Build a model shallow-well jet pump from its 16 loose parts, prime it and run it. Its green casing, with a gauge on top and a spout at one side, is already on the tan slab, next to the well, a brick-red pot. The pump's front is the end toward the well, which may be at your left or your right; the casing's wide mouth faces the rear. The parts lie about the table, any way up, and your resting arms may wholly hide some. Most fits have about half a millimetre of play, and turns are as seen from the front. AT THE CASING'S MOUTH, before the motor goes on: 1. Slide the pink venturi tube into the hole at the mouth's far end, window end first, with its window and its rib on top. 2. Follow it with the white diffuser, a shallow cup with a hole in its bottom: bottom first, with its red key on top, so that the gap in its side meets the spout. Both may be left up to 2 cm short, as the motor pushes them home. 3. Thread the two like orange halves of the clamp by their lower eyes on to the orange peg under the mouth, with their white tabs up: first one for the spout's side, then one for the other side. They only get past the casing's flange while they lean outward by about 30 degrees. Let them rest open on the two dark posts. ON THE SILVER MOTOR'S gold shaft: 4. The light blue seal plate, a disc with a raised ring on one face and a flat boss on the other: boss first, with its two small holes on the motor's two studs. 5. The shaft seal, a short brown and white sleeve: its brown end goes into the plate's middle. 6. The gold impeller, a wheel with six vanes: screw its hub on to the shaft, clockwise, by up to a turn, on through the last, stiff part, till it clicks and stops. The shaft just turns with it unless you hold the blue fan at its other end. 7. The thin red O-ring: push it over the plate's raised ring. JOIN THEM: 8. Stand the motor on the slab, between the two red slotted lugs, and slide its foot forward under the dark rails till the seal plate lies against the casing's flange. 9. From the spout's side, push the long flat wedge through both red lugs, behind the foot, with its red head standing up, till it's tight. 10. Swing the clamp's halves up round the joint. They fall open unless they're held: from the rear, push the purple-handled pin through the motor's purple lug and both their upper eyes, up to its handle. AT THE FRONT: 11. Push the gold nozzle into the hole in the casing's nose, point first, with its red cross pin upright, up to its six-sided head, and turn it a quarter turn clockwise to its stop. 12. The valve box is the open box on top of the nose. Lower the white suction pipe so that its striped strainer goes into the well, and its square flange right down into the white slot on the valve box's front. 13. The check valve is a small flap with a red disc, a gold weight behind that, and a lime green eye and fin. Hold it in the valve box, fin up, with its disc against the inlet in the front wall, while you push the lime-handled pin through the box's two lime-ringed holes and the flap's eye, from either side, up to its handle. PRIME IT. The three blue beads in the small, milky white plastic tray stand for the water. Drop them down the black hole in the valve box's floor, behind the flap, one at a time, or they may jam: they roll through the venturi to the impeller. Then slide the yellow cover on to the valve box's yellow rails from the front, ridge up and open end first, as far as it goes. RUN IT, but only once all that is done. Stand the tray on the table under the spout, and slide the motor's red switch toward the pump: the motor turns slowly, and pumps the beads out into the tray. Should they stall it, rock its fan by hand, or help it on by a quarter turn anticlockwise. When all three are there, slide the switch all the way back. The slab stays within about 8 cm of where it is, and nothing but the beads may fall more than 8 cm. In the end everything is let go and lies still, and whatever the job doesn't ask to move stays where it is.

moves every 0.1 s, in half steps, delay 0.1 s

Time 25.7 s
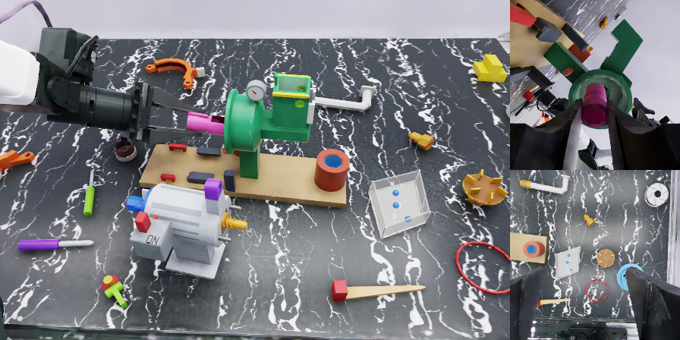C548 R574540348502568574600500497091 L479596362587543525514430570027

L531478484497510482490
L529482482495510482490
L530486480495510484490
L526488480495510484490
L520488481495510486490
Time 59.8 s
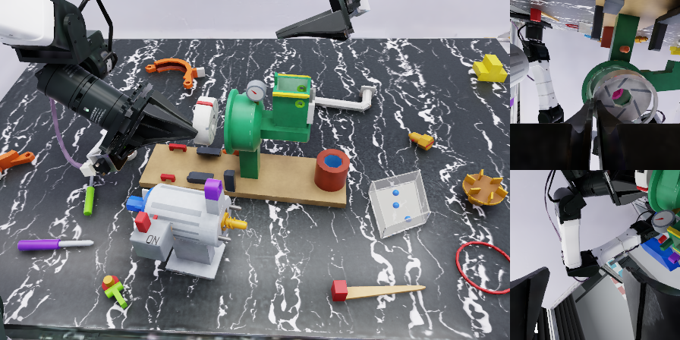C548 R503552366410543500534571438083 L477594350581555478513519597004

L525484492477498486497
L519486493479498488497
L514488495481498488497
L512488495483498489497
L512488495485498489497
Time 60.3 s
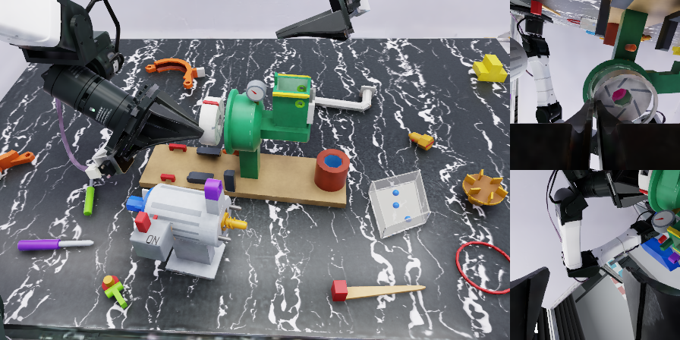C548 R503552366410543500534571438083 L479593350582553477513522597004

L510488495485498489497
L510490495487498491497
L506492496489500493497
L504492496492500495497
L500494498
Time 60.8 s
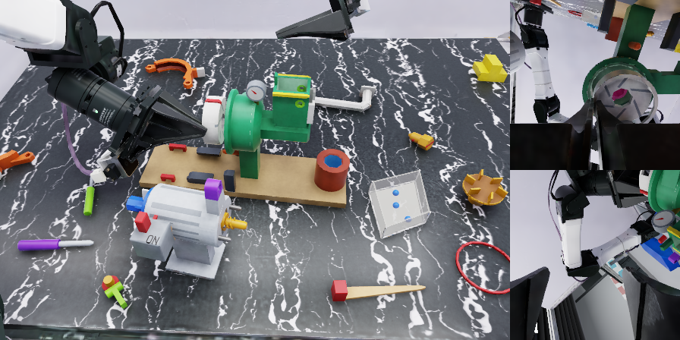C548 R503552366410543500534571438083 L481592350584548475513527595004

L498498496
hold
hold
hold
hold
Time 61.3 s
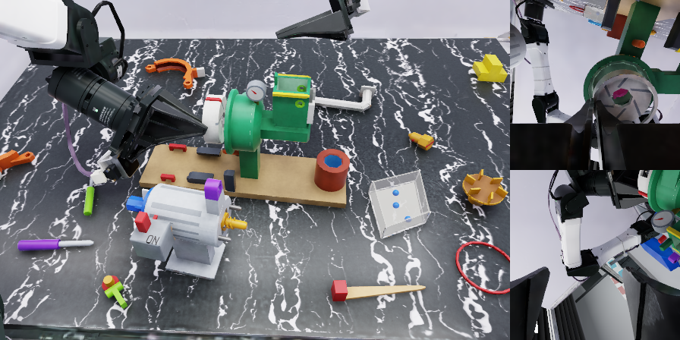C548 R503552366410543500534571438083 L481592349585547474513529595004

L504502498
L510504497
L512504495504500500497
L516504495
L516504497
L514502497
L510498497
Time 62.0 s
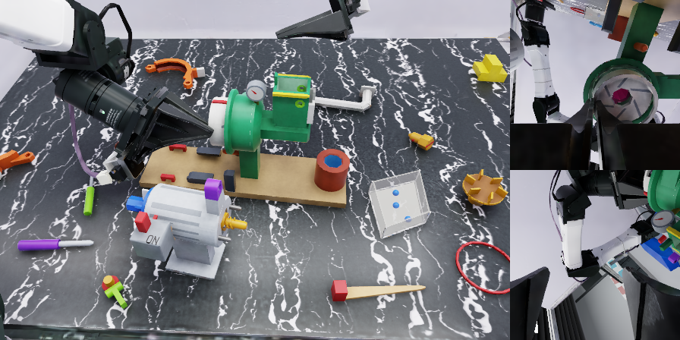C548 R503552366410543500534571438083 L483593349584547473514528595004

L504496498
L502496498
L500494498
L500494496
L500494496
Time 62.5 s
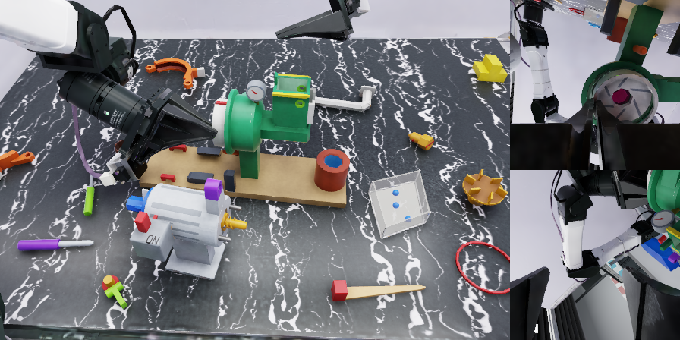C548 R503552366410543500534571438083 L484593349584547474514529595004

L500492498
L502494500
hold
hold
hold
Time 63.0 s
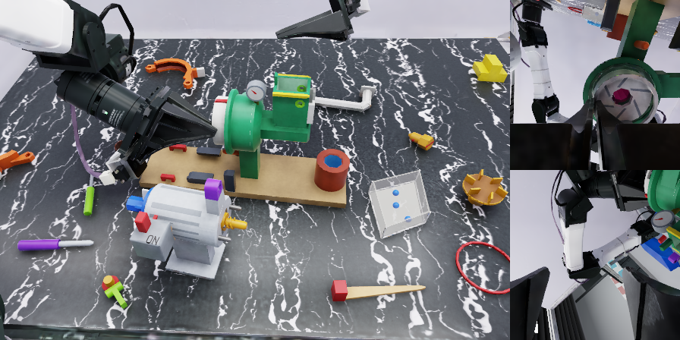C548 R503552366410543500534571438083 L484592349584547475513527595004

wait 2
L502502500
L506502500
L512502499502502500497
L516502499
L518500499
L518500499
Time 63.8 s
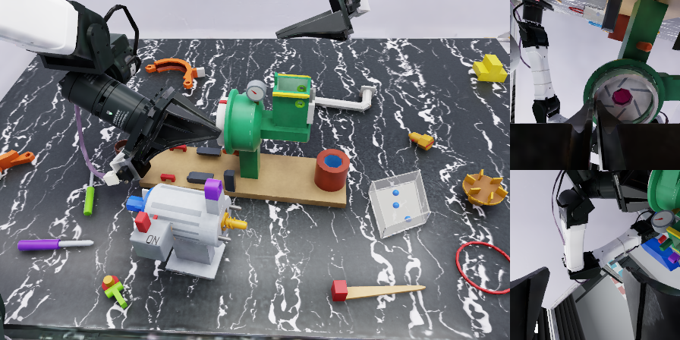C548 R503552366410543500534571438083 L486592348584547474514526595004

L520500498
L516500499
L510500499
hold
hold
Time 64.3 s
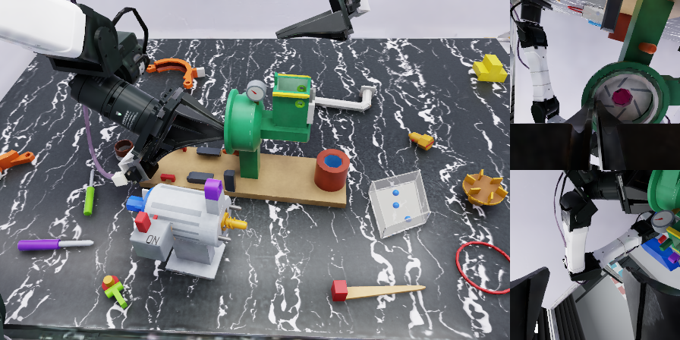C548 R503552366410543500534571438083 L489592348584547474514526595004

hold
hold
L502500500500500500514
L502500500500500500508
L502500500500500500506
L500498494
